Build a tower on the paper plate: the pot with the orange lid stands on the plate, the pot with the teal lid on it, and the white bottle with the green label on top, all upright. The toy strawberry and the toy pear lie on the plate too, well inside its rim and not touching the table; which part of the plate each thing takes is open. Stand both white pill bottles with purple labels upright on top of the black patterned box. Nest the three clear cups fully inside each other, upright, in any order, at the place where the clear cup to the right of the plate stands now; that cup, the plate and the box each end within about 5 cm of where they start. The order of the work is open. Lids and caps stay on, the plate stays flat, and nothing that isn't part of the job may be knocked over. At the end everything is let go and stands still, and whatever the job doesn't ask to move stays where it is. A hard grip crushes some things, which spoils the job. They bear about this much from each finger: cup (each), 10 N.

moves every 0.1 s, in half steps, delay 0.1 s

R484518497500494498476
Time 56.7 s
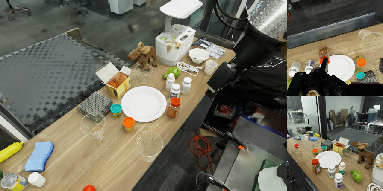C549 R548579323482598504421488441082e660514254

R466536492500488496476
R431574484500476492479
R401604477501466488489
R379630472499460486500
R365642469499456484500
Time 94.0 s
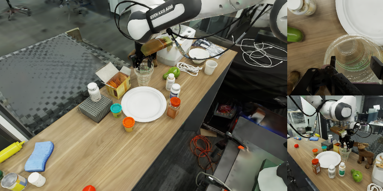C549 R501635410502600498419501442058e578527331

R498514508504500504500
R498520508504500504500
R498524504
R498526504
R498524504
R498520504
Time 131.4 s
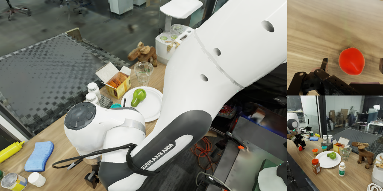C549 R468658299500600500459500409082e564523299

R506496500
R506496500
R506498500
R506498500
R506498500
R506498500
R504496500500498500460
R504496500500498500460
R504496500500500500460
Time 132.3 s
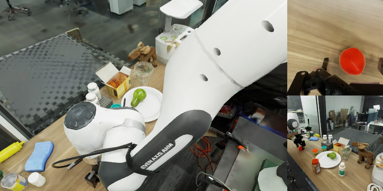C549 R468658299501600500459500409070e564523299

R504496500500500500460
R504496500500500500460
R504496498500500500460
R506458502500500500460
R508424506500500500460
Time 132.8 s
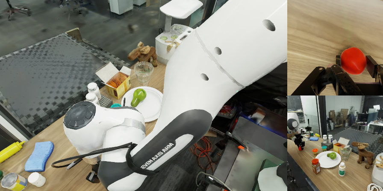C549 R469657299501600500459500409042e566522299

R522390537500506502460
R537370564498512502460
R563396603496534502490
R579430630496550502490
R592468649496560502490
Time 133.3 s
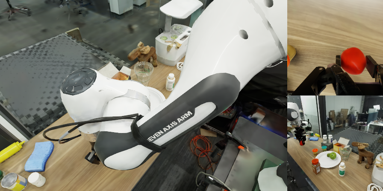C549 R474637314500600502447502415042e575514300

R594490657496564500490
R592500655496564502490
R584500655496562502490
R577506646498570504490
R571514642498578506490
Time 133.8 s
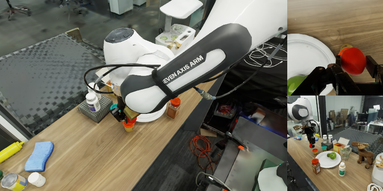C549 R492636346503600501418503442042e584510305

R556550615498558506490
R541584594500536506490
R517612557500518506490
R498630530500510506490
R483602511500504506490
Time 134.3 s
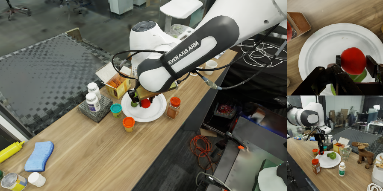C549 R504647364503600500407503463042e584512311

R478566505500504506490
R478532507500504506490
R476510507500504506490
R476504509500504506490
R478506507500504506490
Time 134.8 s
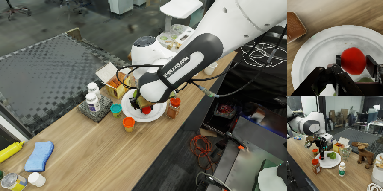C549 R503654364503600500407502464042e580516314

R480514507
R486522503
R490528501
R494528502
R494520502
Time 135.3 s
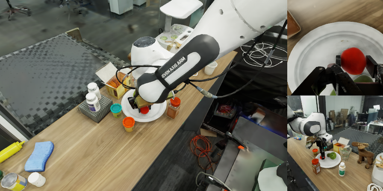C549 R502656364501600500406501465042e579517315

R494514502
R494508502
R496506502
R496504500
R496506500
R496506500
R498504500
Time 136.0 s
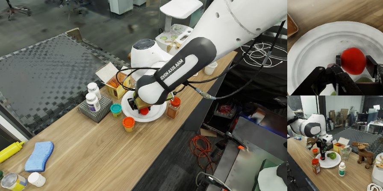C549 R501657365501600500406501465042e578518316

hold
hold
hold
R500502500500498500532
R500502500500498500532
R500502500500498500532
